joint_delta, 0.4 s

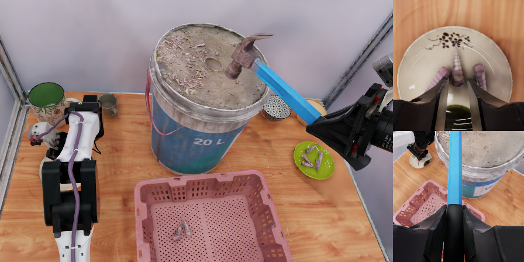R joints 28 86 131 -66 -12 -1, 288 -116 482, 71 61 -35, 63 -78 -7, 21. L joints 1 143 122 -73 -41 -92, 463 399 25, -7 66 -75, 100 4 -5, 28. Camera 6 193 867, 56 -19 -81, -10 -98 16

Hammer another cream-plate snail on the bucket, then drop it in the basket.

R500500500500500500479 L502499499504500504490
